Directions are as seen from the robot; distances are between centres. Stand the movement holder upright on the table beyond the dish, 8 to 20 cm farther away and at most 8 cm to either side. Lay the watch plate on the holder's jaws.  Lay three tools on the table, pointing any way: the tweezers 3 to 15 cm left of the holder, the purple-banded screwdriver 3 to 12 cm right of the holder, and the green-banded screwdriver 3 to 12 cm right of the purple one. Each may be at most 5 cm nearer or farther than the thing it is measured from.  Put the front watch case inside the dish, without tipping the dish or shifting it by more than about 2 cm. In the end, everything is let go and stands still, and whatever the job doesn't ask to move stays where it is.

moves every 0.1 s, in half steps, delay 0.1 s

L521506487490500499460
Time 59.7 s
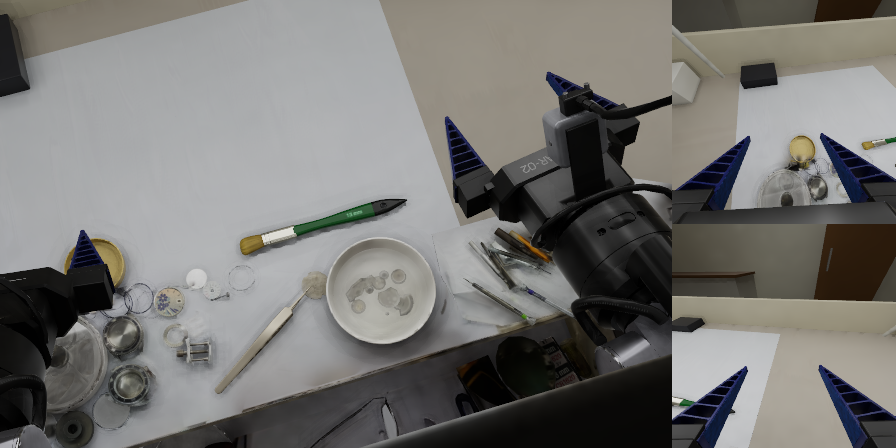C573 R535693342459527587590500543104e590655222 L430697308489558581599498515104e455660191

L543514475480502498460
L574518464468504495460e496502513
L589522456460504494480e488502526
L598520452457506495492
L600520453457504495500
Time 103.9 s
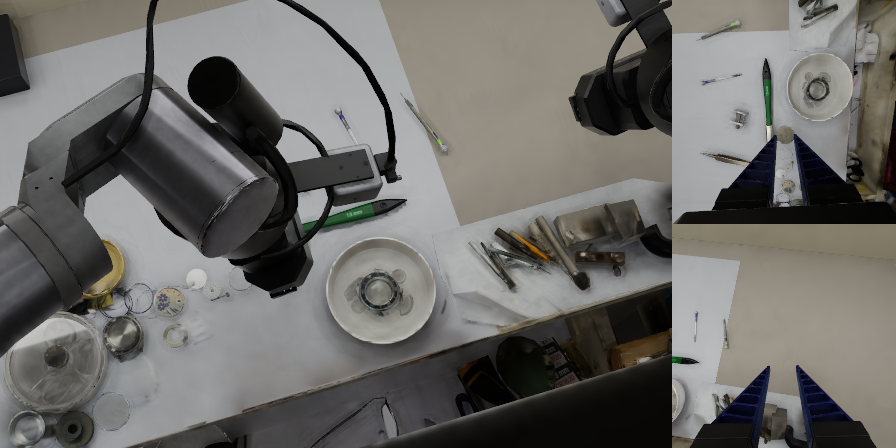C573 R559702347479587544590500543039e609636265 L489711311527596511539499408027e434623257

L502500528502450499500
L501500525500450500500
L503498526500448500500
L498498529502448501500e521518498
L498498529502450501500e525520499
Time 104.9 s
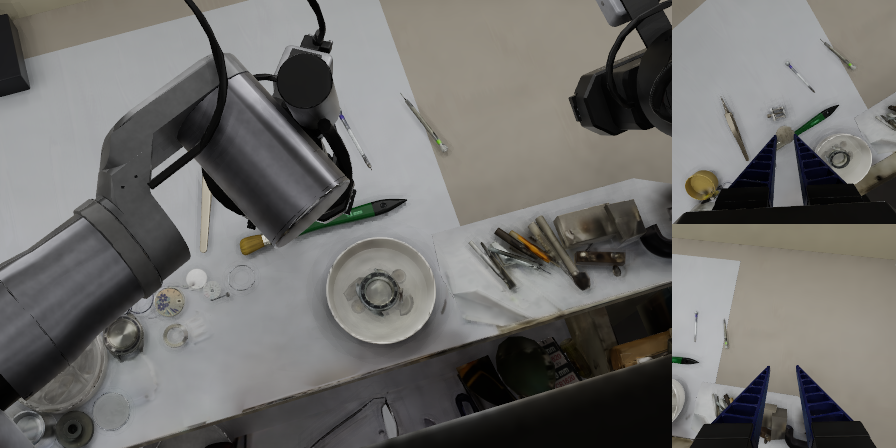C573 R559702347479587544590500543039e609636265 L489710326506595529598499482027e445627259

L497500516500470500500
L500500506500494500500
L498500501
L499500502
hold
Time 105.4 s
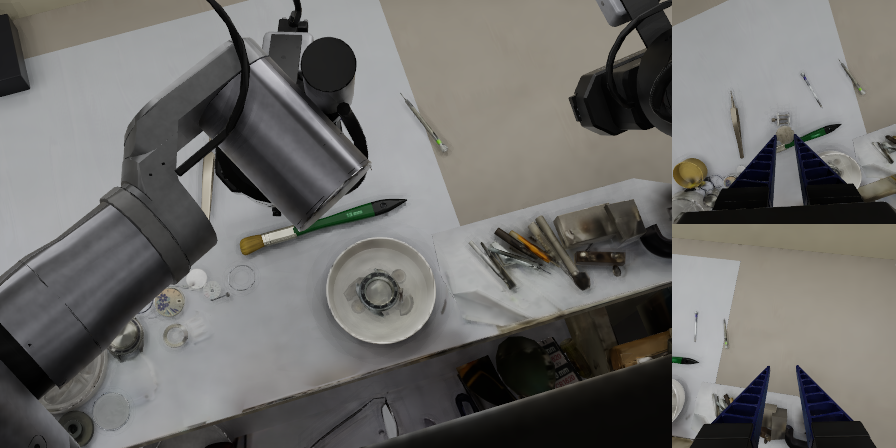C573 R559702347479587544590500543039e609636265 L489710328502595530600500495027e451627260

L498516512
L499530523
L499532518
L497526511
L498520506
L498514501
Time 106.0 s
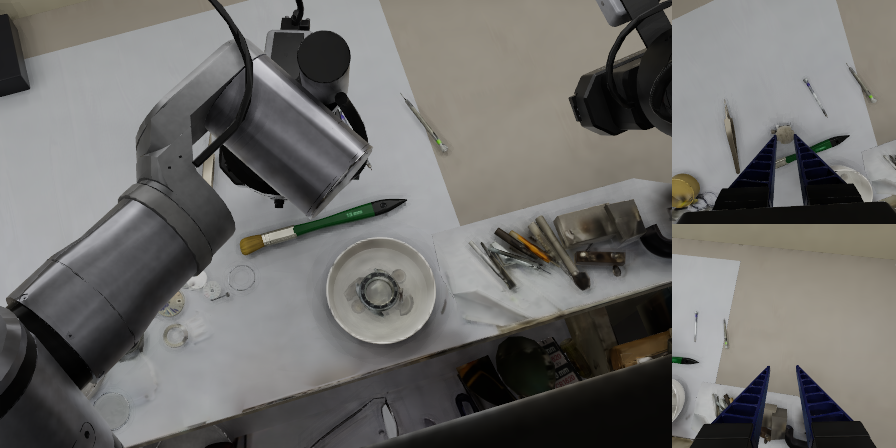C573 R559702347479587544590500543039e609636265 L489716331502595530600500495027e456627261

L500508500
L501506498
L501504498500500500514
L501502498500500500513e500492506
L501502498500500500509e500492506
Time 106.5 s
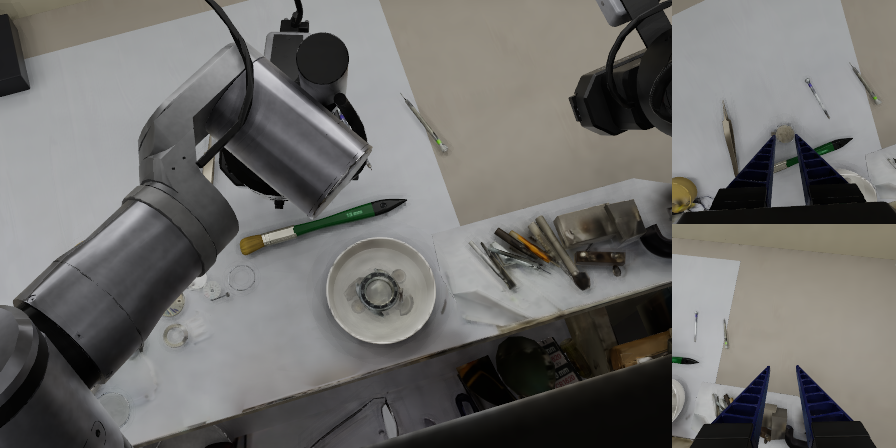C573 R559702347479587544590500543039e609636265 L489717331502596530600499495038e457627261

hold
hold
hold
hold
hold
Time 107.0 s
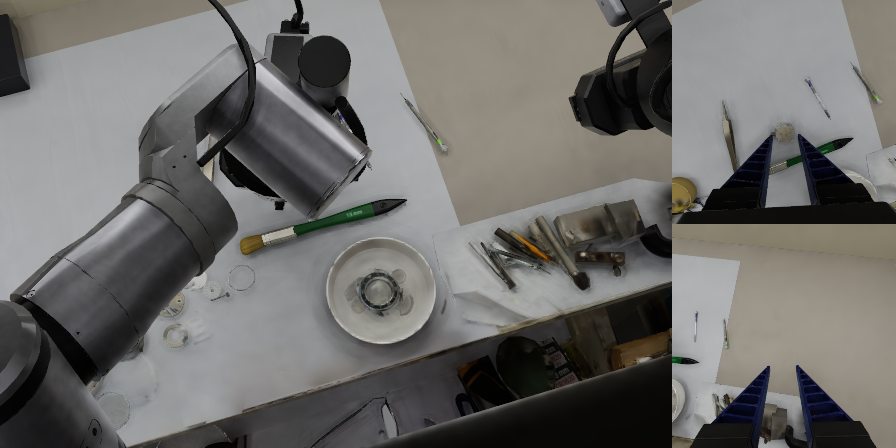C573 R559702347479587544590500543039e609636265 L489717331502595530600500494039e456627261

hold
hold
hold
L500474500
L501446498
L501430477500500500526
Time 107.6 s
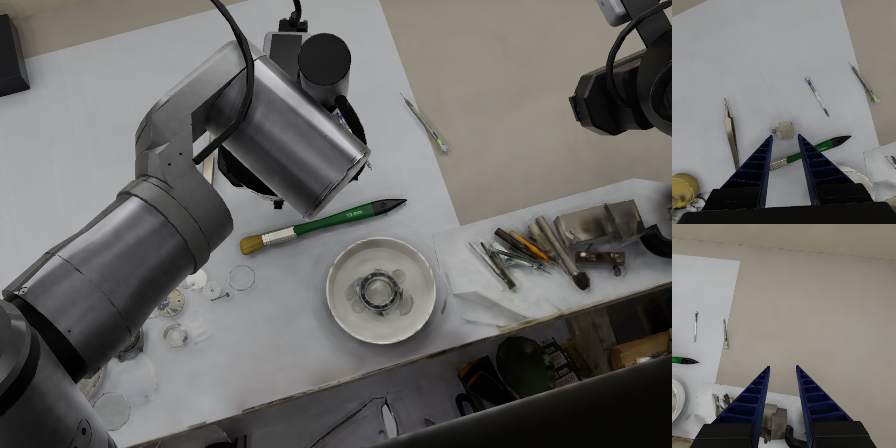C573 R559702347479587544590500543039e609636265 L488712331501595530600500495039e452625261

L503430457500500500526
L504444453500504500514
L505460456
L501480475
L502494492
